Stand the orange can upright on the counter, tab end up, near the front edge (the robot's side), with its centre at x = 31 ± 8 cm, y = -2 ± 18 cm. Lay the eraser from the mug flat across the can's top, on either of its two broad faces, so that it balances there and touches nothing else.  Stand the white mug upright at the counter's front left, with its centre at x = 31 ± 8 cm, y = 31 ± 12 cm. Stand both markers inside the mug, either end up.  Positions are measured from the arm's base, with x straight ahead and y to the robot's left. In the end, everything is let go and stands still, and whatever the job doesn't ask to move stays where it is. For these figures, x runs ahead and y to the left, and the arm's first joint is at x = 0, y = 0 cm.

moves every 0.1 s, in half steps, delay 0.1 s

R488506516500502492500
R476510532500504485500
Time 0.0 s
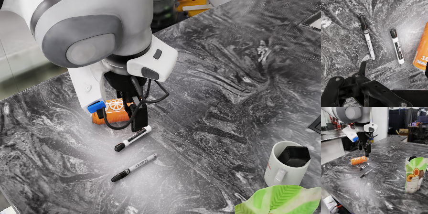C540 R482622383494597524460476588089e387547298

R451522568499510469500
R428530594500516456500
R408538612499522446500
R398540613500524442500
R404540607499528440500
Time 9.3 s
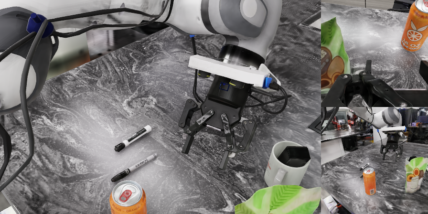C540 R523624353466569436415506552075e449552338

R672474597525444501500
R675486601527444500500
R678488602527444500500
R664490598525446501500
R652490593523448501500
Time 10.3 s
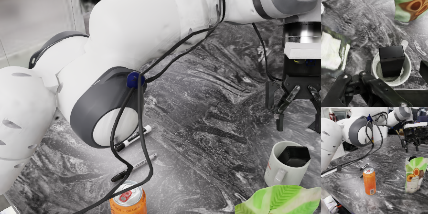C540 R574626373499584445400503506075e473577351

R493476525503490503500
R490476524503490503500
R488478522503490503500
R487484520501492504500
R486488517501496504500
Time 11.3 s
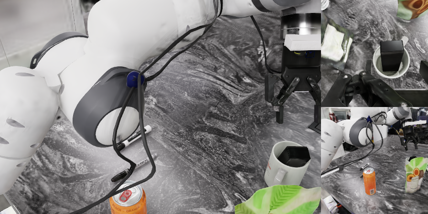C540 R574623376502584447400503501075e473578353

R499502496
hold
hold
hold
hold
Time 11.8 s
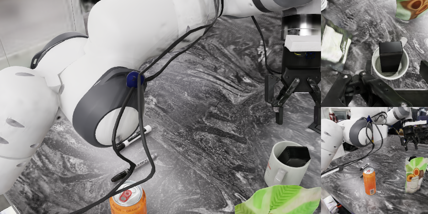C540 R574623376501585447400502502075e473578352

hold
R501500496509498502500
R502498491518496505500
R503506476534492511500
R506512463550488514500
R500538456541488511500
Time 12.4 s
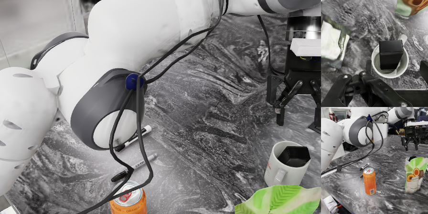C540 R574624375498589455400498501075e473577349

R490560453525492507500
R479568471511494503500
R472570489502494501500
R471556502499494498500
R476540503
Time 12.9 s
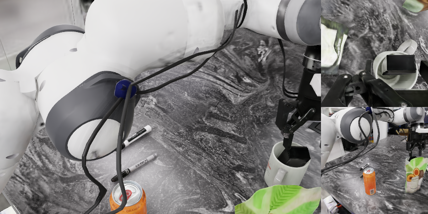C540 R576633367494595468400492497075e472569339

R482522501
R485510500
R487504500
R490502501
R492502500503500495460
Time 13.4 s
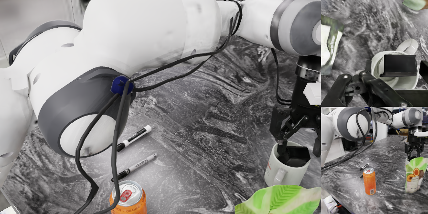C540 R574637367493594468400492496075e470567339

R492502502503500495460
R494504502503500495460
R490504503501502496460
R490508501499502498460
R492510500498502501460
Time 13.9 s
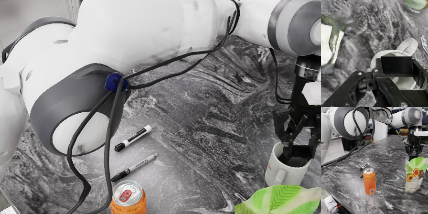C540 R574636367496595469400494495047e469565338

R495494497498500501460
R498478494498500501460
R500458492
R501440489
R502424487
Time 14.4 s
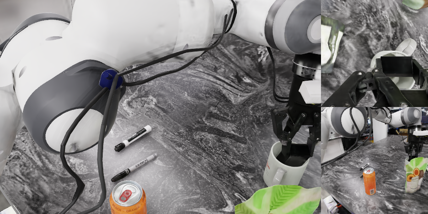C540 R574635367497595470400495496047e467564337

R504412486
R506402486
R508396485497496505490
R509384483498496507490
R509376483500496506490
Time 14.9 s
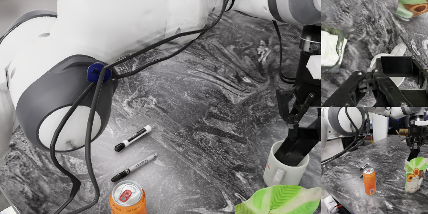C540 R573619364497595470400496498047e466563336

R494390479508494506490
R478408475516492506490
R452444470524490505490
R426462461531488507490
R400484452540486507490
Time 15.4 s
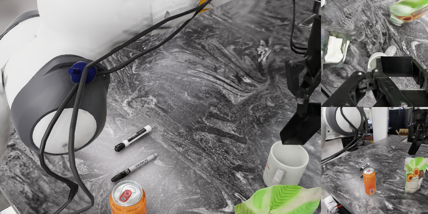C540 R570601361497597478400496496047e463560334

R380498448545484505490
R352512437554484507490
R325532428559482510490
R302558421563482515490
R286584417566480518490
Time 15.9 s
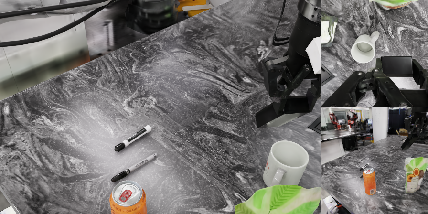C540 R553592353499599511401501488047e439545322

R282602418571480521490
R287600427575480520490
R295576435578480517490
R308536442580480510490
R322508446579482506490
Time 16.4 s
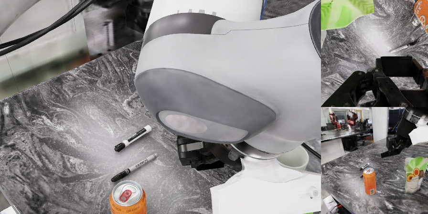C540 R516607336484585550402493480047e409540317

R330498448578484504490
R372512462565486502490
R413528473552488499490
R459532489534488496490
R489528499521490494490
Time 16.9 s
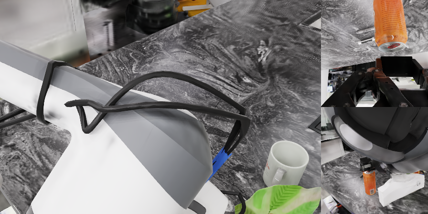C540 R488616326477560577403495474047e397542313

R508506500514490492490
R521490494510494491490
R528480490507494490490
R532476488505496490490
R531476487505496490490
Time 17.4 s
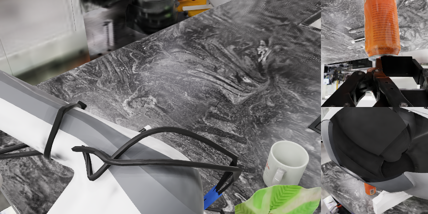C540 R484621328474556579404495472047e398542313

R531476487505496490490
R530476487504496493490
R526480488503496495490
R516484491
R507488496
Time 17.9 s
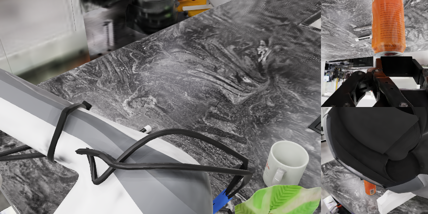C540 R487619327476555580404500471047e400541312

R498490499
R494494502
R492496502
R492498502
R494498502
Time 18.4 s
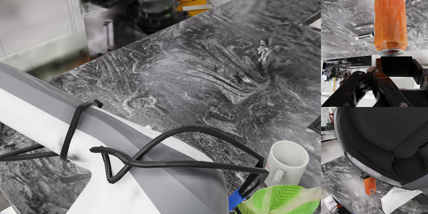C540 R488618326474555580405500469047e402541312

R496500501
hold
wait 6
R496502501
R496502501
R498502501
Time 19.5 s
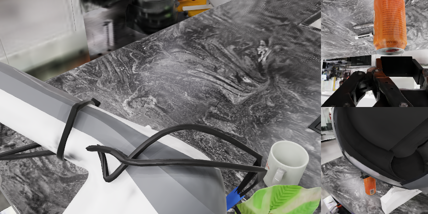C540 R488617326474555580405500469047e401541312

hold
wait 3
R501508498507502502490
R503514497512502505490
R504520499514502504490
R506522500514500504490
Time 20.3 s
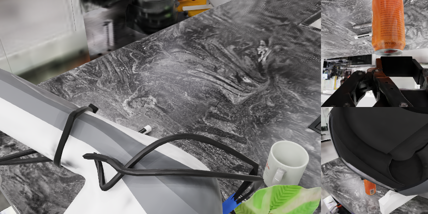C540 R487618326475553581404499471047e401541311

R509520502511498501490
R509518504508496500490
R509512504506496498528
R509506504506498498528
R509504504505498496528
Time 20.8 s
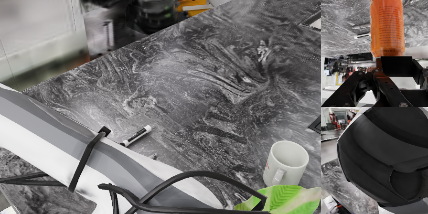C540 R487621326474550583404498471051e404541311

R509504502505498496521
R516486483505498496513
R521468465
R546430464497494497500
R568398468490488495500
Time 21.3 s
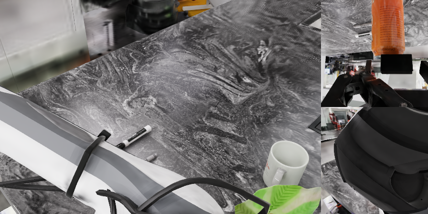C540 R487620324475549583404500472075e405541310

R600388506477480492482
R621392544466476491482
R642420579457470490470
R653446601453468489479
R666476603450468486488
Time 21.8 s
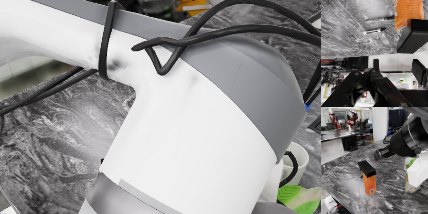C540 R503601329472563572408504461050e411541311

R672500597447470482500
R677516592446470478500
R678522589447470476500
R679532591448470473500
R679538591452470470500
